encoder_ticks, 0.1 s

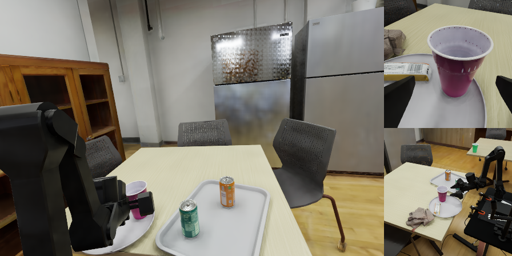R joints 24 101 15 64 0 -4, 340 147 112, 85 36 -37, 42 -91 7, 86. Camera -96 -251 479, 92 32 -24, 30 -95 -10
2316,3195,2220,2773,2053,2003,86

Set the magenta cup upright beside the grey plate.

2300,3364,2218,2965,2048,2002,86
